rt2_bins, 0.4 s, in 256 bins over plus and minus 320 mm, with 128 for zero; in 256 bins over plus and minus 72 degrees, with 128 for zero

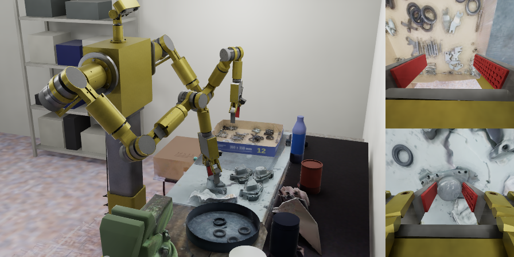R 452 -67 47, 12 12 -98, 70 -71 0, 48. L 405 439 132, -1 0 -100, 2 -100 0, 83. Camera 947 -1674 879, -32 88 -34, 94 34 0

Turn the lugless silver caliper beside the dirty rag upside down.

0 127 127 135 128 128 128 243 128 128 128 128 128 128 0
